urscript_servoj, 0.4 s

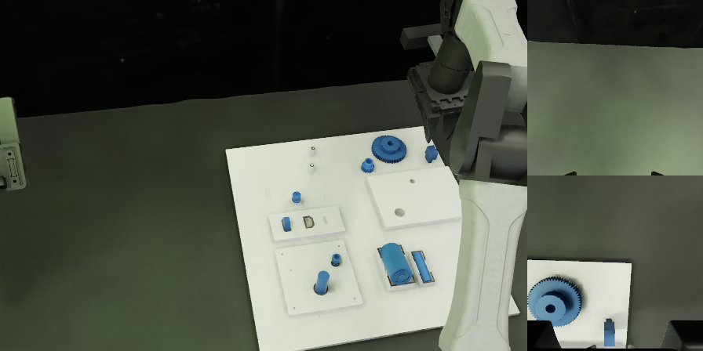R joints -19 140 132 -74 -1 -20, 433 -415 66, 12 -2 -99, 1 -100 2, 31. L joints 1 74 70 -42 0 0, 332 253 215, 70 1 -72, 1 -100 0, 73. Camera -107 12 714, 61 -14 -78, -20 -98 2
servoj([-0.3384, 2.4445, 2.2955, -1.2961, -0.0198, -0.3477]) # right
rq_move(149) # right
servoj([0.0132, 1.2839, 1.2243, -0.7388, -0.0009, -0.0013]) # left
rq_move(3) # left

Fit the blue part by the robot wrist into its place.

servoj([-0.3339, 2.4685, 2.3086, -1.3027, -0.0246, -0.3572]) # right
